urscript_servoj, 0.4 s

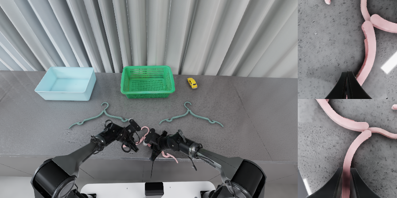R joints 44 92 -53 17 30 -30, 243 -23 15, 24 40 -88, 88 -47 2, 9. L joints -36 93 -58 -8 45 19, 272 95 21, 19 -22 -96, -74 -67 1, 0. Camera -47 16 788, 63 -3 -78, -2 -100 2
servoj([0.7647, 1.6100, -0.9180, 0.2956, 0.5298, -0.5262]) # right
rq_move(231) # right
servoj([-0.6206, 1.6204, -1.0058, -0.1311, 0.7781, 0.3236]) # left
rq_move(255) # left

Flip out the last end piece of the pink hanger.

servoj([0.7693, 1.6099, -0.9255, 0.2917, 0.5441, -0.5274]) # right
rq_move(255) # right
servoj([-0.5770, 1.6514, -0.9805, -0.1355, 0.8002, 0.3714]) # left
